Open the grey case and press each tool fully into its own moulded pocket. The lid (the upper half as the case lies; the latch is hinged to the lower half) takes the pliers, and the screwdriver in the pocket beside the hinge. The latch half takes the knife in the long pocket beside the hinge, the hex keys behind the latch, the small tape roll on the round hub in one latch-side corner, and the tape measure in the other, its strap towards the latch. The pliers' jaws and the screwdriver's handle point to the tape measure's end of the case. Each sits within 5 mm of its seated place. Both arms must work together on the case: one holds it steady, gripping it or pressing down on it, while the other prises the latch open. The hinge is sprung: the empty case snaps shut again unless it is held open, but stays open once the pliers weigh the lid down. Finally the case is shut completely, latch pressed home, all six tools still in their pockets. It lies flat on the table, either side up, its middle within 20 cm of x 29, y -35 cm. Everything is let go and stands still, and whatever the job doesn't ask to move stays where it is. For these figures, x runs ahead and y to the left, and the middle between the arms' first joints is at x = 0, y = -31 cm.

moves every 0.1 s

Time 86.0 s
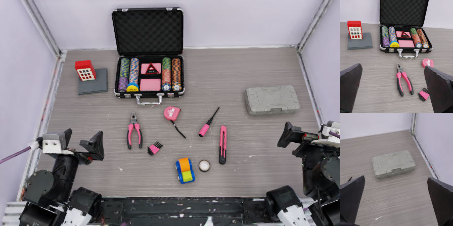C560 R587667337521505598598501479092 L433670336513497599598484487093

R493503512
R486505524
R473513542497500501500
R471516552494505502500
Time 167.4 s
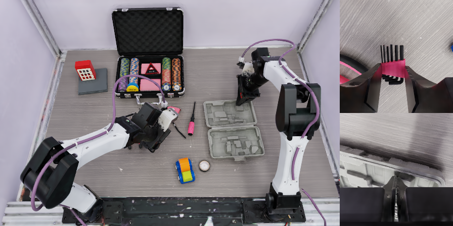C560 R560738399466593516594532513000 L481729352537587533568499426035

R504506500 L575475501500523499490
R504506500 L583492497498525501490
R504506500 L585497494498526500490
R504506500 L589491493499525498490
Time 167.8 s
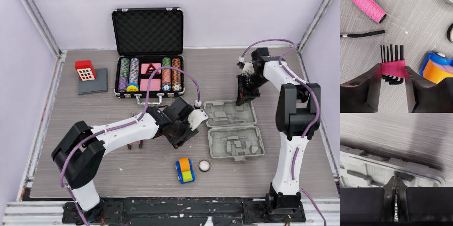C560 R560738399466593516594532513000 L505728352540589522549500413035

R504506500 L592487491499525496490
R504506500 L592487487499524496490
R504506500 L590490482498524496490
R504506500 L587493478498523498490
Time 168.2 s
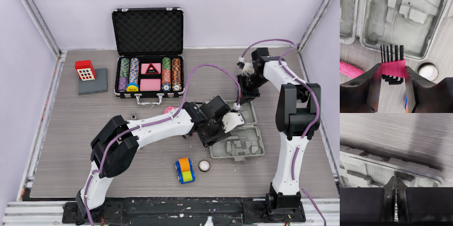C560 R560738399466593516594532513000 L533727351545588514528501404035

R504505500 L586494476497523498490
R504505501 L574501477497520499490
R504506500 L560509478497518499490
R504506500 L531509481496512501490
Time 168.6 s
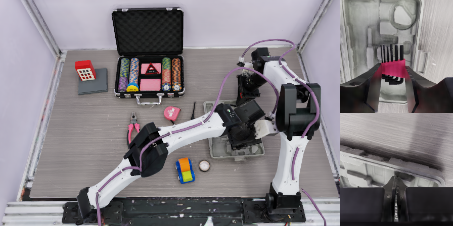C560 R560738399466593516594532513000 L557730348548587506511501401035

R504506500 L512503485496508501490
R504506501 L503494488497505500490
R504506500 L505486491498504497490
R504506500 L508485493499504495490
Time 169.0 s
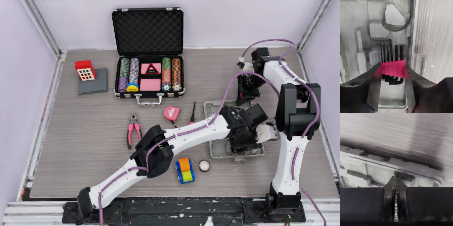C560 R560738399466593516594532513000 L557734346544590503508499400035

R504506500 L510484493499503495490
R504506500 L510485494499503495490
R504506500 L509486496499502495490
R504506500 L506491496500502497490
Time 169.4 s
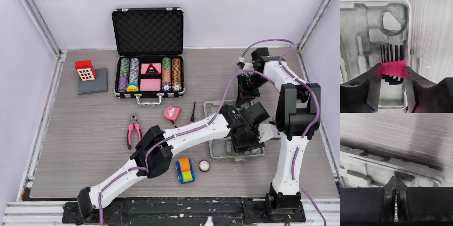C560 R560738399466593516594532513000 L559731345547588501505498400035

R504506500 L501497497
R504506500 L500497499
R504506500 L500498500
R504505501 L500497501
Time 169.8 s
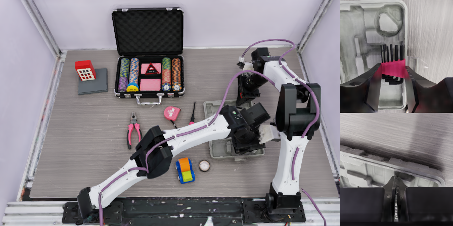C560 R560738399466593516594532513000 L559731344547588500504498400035

R504505500 L499498502
R504506500 L499498502
R504506501 L500498501
R504505500 L500498501
R503505500 L500497502
R504506500 L500497501
R504506501 L500498502
R504506500
R504506500
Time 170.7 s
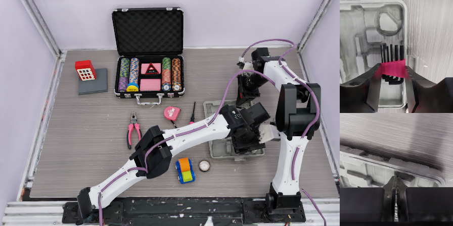C560 R560738399466593516594532513000 L559730344548588500504498400035

R504506500 L500501502
R504506500
R504505501
R504506500 L499508501
R504505500 L498516502
R504506500 L497515502
R504506500 L500508503
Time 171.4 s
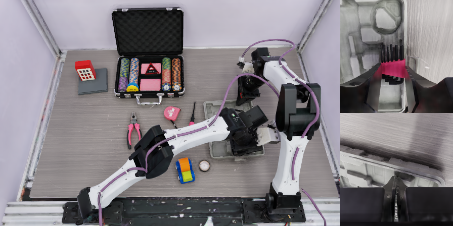C560 R560738399466593516594532513000 L558735344546589499504497400035

R504506500 L503501504
R504506500 L504501504
R504505501 L502505504
R503505500 L500508503
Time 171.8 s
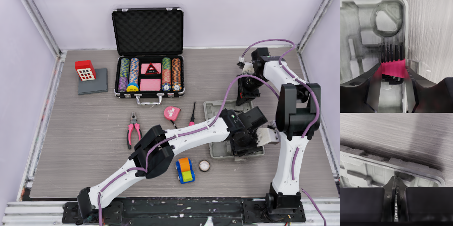C560 R560738399466593516594532513000 L559736344547588500504498400035

R504505501 L500505503
R503506500 L500502503
R503506500 L500501503
R504506500 L499501503
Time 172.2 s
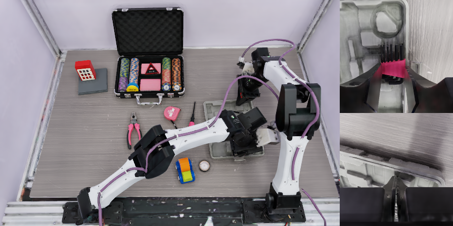C560 R560738399466593516594532513000 L559736344548588500504498400035

R504505500 L499501502
R504505500 L499501502
R504506500 L499502502501500501514
R503506500 L499502502501500501505
R503506500 L499501502
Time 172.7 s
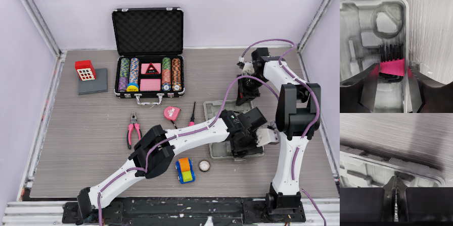C560 R560738399466593516594532513000 L559736344548588500504498400042

R504506500 L499501502501499501495
R504505500 L499501501
R504506500
R503506500
R503506500 L499493500
R504506500 L499484500
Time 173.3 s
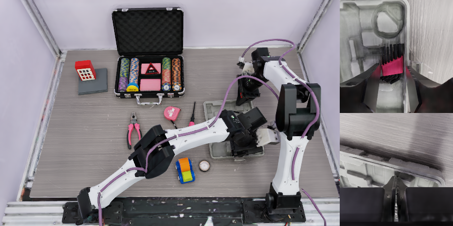C560 R560738399466593516594532513000 L559736345548588501504499400039

R504506500 L499485500
R504505500 L500488499
R504505500 L497496500498500501471
R503505500 L494499501498500501471
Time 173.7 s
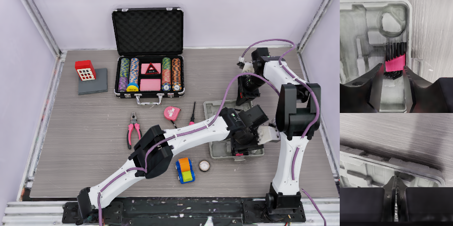C560 R560738399466593516594532513000 L559733345548588503505500400021

R504505500 L496499501498500501480
R504506500 L497499500
R504506500 L497502499
R504506500 L498506499
R504506500 L498510499
R504505501 L498513499
R503506500 L498512499
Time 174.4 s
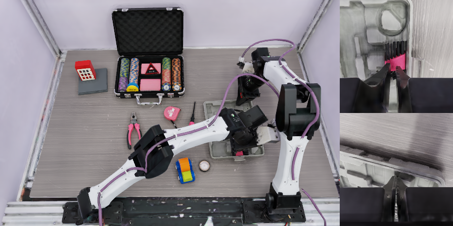C560 R560738399466593516594532513000 L558735345547588502505500400010

R504506500 L499508499
R504506500 L500509500
R503505500 L499512499
R503506500 L498515499498501500500
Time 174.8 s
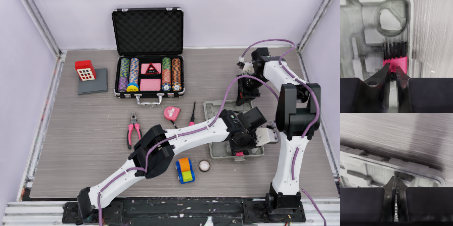C560 R560738399466593516594532513000 L558737345547588502505500400010

R504506500 L497516499
R504506500 L496518498498501502500
R503505500 L496520498498501502500
R503505500 L496518498497501502500
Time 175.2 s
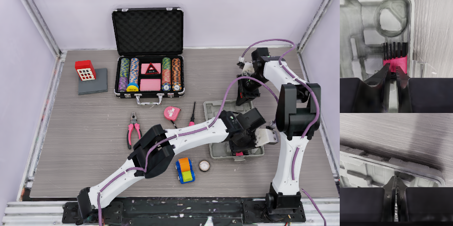C560 R560738399466593516594532513000 L558738345548588502505500400010

R503506500 L496518498497501502500
R503506500 L495519497497501503500
R503506500 L495518497497501503500
R503505500 L497506498498501502500
R503506500 L500494499498501500500
R503506500 L500484499
R503505500 L500475499
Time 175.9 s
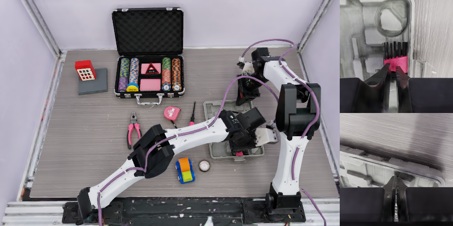C560 R560738399466593516594532513000 L558736346548588503505500400010

R503506500 L500468499
R503506500 L498468497
R504506500 L495481495497501503500
R503506500 L494494495497501504500
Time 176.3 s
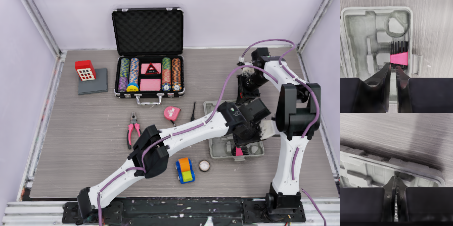C560 R560738399466593516594532513000 L560724347551586504505502400010

R503506500 L493506494496501505500
R503505500 L493514494496501505500
R504505500 L495513495496501504500
R503505500 L497512496497501503500
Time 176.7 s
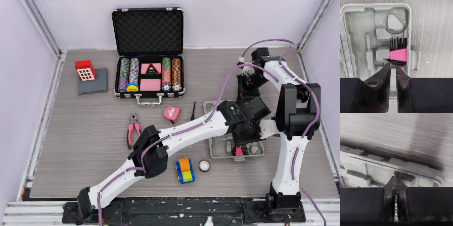C560 R560738399466593516594532513000 L559724346549587503505501400010

R503506500 L498512496497501503500
R503506500 L499508497498501502500
R504506500 L501503498
R504506500 L501497499
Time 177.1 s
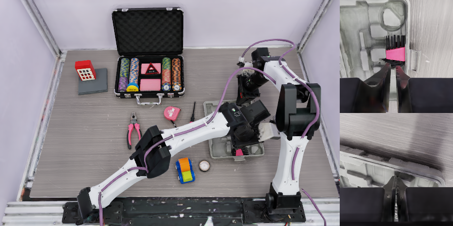C560 R560738399466593516594532513000 L558728345546589501504499400010

R503506500 L503494500
R503506500 L502495500
R503505500 L502495501
R504505500 L501497500
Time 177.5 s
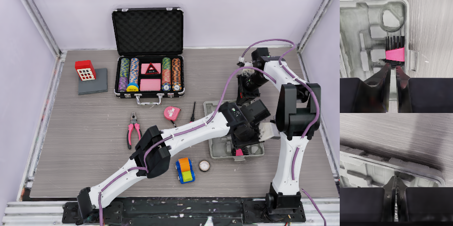C560 R560738399466593516594532513000 L558727345547588501504499400010

R504506500 L501497500
R503506500 L501497500
R503506500 L501497501
R503505500 L501497500
R504506500 L501497500
R503505500 L501497500
R503506500 L501497501
R503506500 L501497501
R504506500 L501497501
R503505500 L501497500
R503506500 L501498500
R503503500 L489488503
R503501500 L476479505
R503497500 L454467506500497499500
R503493500 L439455509501493497500
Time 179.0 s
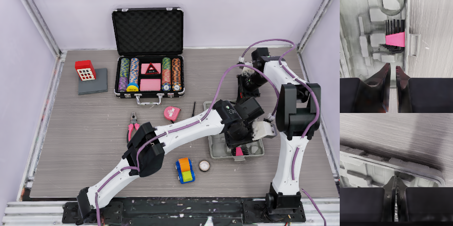C560 R560738399466593515594532513000 L549724345544590501506498400010

R504482499 L426454508502485495500
R504472498 L419458505503479493500
R501451494 L415469502503473494500
R498433490500501498500 L414477502503469495500
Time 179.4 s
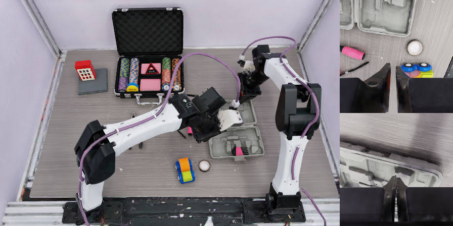C560 R561734399467593514594531513000 L521708345548587510523499403010

R476439479497504495540 L414481505502467496500
R454448470495508491540 L411484506502466497500
R434463460493511488540 L408484505501465498500
R422473458492512487510 L406486502500465499500
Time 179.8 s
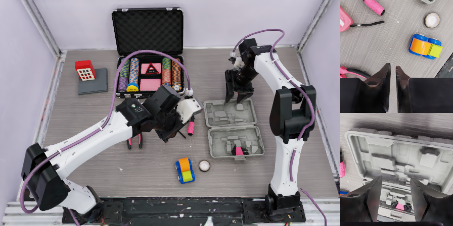C560 R548726392476597508597523510044 L494698346549582530552500415010

R425480459492516486506 L403488499499466500500
R433482463493519485500 L401492495497467502500
R436484467494521484500 L399495492495469503500
R437492467492522483500 L400496489494470504500
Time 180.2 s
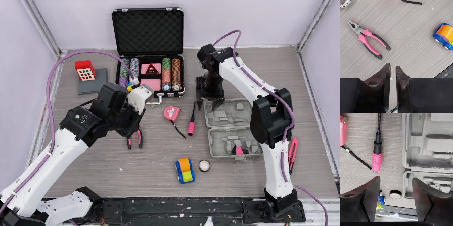C560 R523722382488599504599512500047 L463688348540576550579500438010

R456510471492519486500 L401497487494473504500
R474522475493515488500 L406498483494478502500
R495515482495512492500 L410495483495482501500
R506505492498510494500 L414489484496485499500
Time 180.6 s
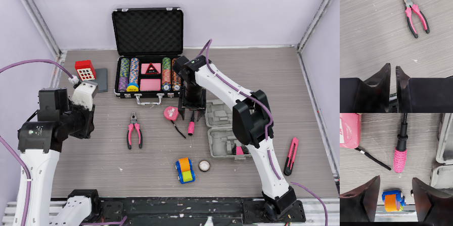C560 R511729376498600498600502491047 L429683346518576563596501471010

R507498495500507496500 L419483487499488497500
R506495496500505497500 L422482490500490496500
R506495496500504497500 L455493494499499495500
R505494497501504497500 L486503499497506494500
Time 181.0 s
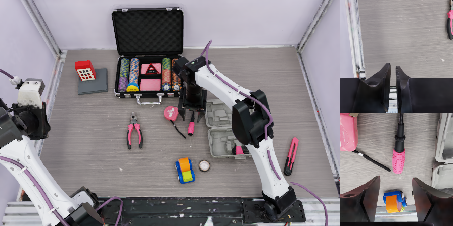C560 R512730376499600498599501487047 L402676343503574567600503492010

R505494496500503498500 L510508501497511494500
R504494496 L513505499498508495500
R503493496 L510504499498505495500
R501492498 L508504500498504495500
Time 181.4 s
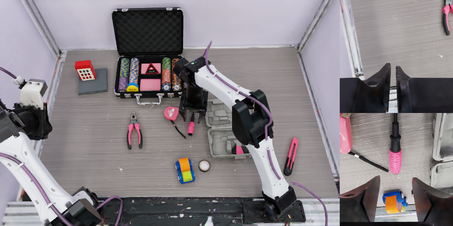C560 R513730375502600497599498485047 L404677343509574566599501485010

R500492499 L506504500498502496500
R500492500 L503503501498501497500
R499492501 L501503501
R499495501 L501501501
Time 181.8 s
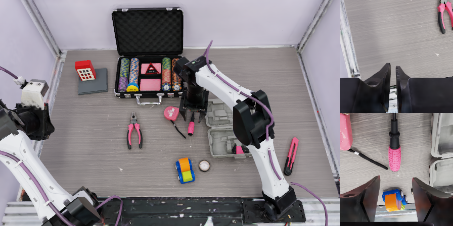C560 R513728375501600497599499485047 L405678343512575565599498484010

R499498501
hold
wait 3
R499515502500501500500
R499528503501503500500
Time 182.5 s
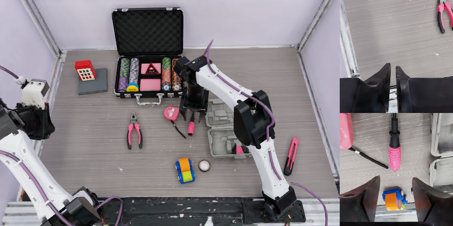C560 R513729374501600497599499485047 L405678343513575565599498483010

R499542503501503500500
R498548505501503500500
R495538509503502501500
R494531511503502502500
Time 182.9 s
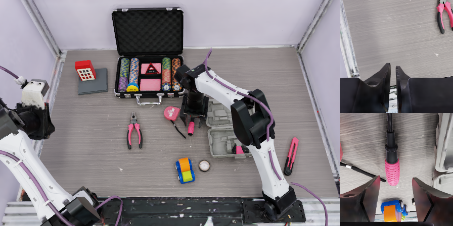C560 R514738374501600497599499484047 L405678343513575565599498484010

R496525508
R498522504
R500520502
R501519501
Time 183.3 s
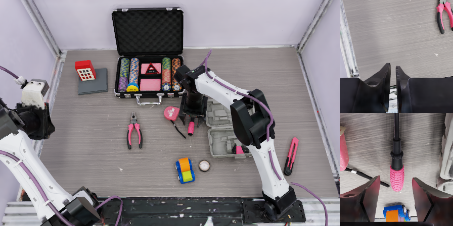C560 R513739375499600500599501483047 L405678343513575565599497484010

R501519500498502498500
R502517500
R502512500499501499462
R501505500500500499462
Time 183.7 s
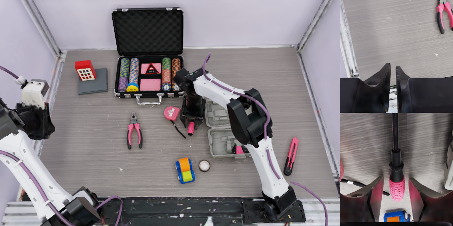C560 R513744375500600498598499482029 L405678343513575565599497484010

R501500501501500499473
R502500501500500499489
R502500501500500499489
R502500501500500499489
R502500501
R502500501
hold
R502500501
R502481501
R502462501
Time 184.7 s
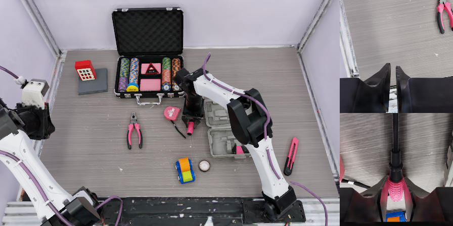C560 R513743375501600498598499482021 L405678343513575565599498484010

R505447501500503499490
R506437502501507500490
R516447499501518500490
R525456496500527500490
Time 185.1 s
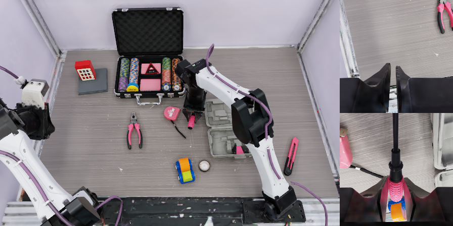C560 R514734377502600497596498473021 L405678343512575564599498484010

R533463496501537501490
R536469496502543501490
R535474498503547501490
R531478501504548501490
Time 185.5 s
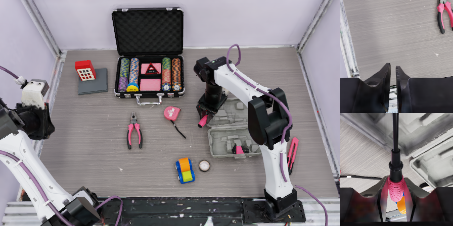C560 R528729374504600493577493437021 L405678343512575564599498484010

R529481505506549502490
R529482506506549502490
R530484507506550501490
R529485508506550501490
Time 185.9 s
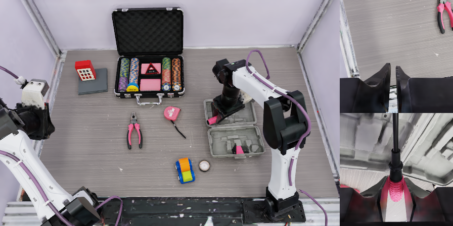C560 R539729374503600493539492408021 L405678343512575564599498484010

R520498507506539501490
R512511505506528502490
R503508506506515502490
R498500507506508502490
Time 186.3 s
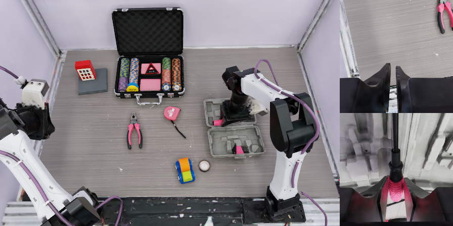C560 R544735373503600493512492401021 L405678343512575564599498484010

R495488510506504502490
R496486508505502502490
R497486504504501502490
R497486504504500502490
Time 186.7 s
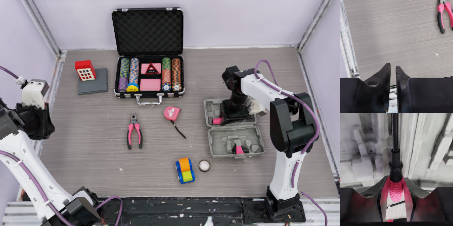C560 R543735374502600495509495401021 L405678343512575565599498484010

R497486504504500502490
R498488503503499501490
R498491502
R498496501
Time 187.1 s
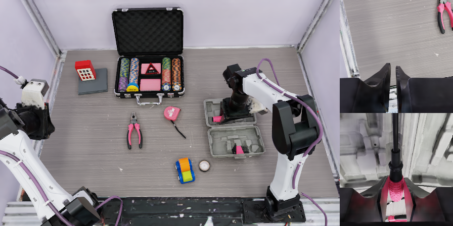C560 R543732375501600498509498400021 L405678343512575565599498484010

R498498501
R498498500
R499499500
R499501498
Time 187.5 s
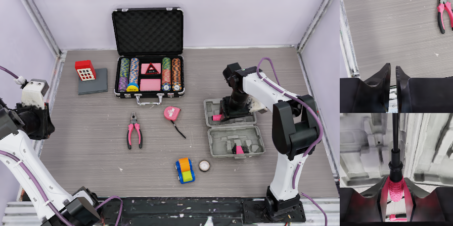C560 R543732376501600499509499400021 L405678343512575565599498484010

R499501498
R499501498
R499501499
R500502499
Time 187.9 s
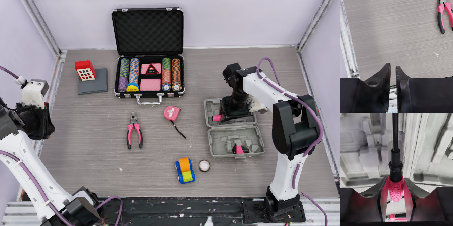C560 R543731376501600499509499400021 L405678343512575565599498484010

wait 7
R501508500
R501514501500498500490
R501514500
R501514500
R502517498
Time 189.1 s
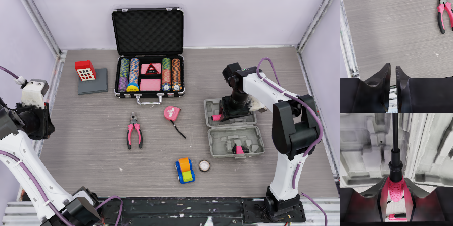C560 R543732377501600501511500401021 L405678343512575565599498484010

R502519497
R502521496497500499490
R502522496497500499490
R502519496
